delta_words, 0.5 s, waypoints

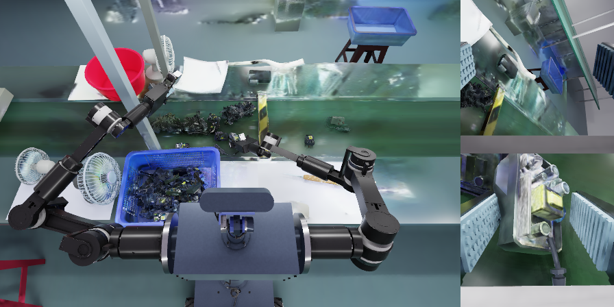R 18 1240 780, -36 67 64, 90 8 42, 52. L -227 770 763, 35 30 88, 47 -87 11, 82. Camera 1266, -1 87 49, 100 1 0

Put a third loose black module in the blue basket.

R right 1 up 6 near 1 tipaway 0 close 8 L tipaway 0 open 2
